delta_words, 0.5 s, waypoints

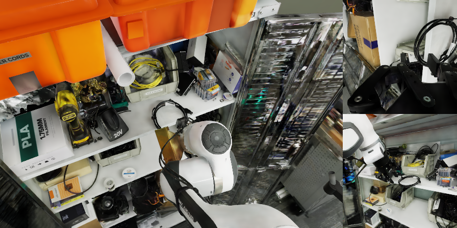R 40 772 516, -18 82 55, -31 -58 76, 40. Camera 1150, 0 78 63, 100 -1 0

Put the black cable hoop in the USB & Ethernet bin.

R left 13 up 1 away 13 tipaway 2 cw 8 tipleft 3 open 1
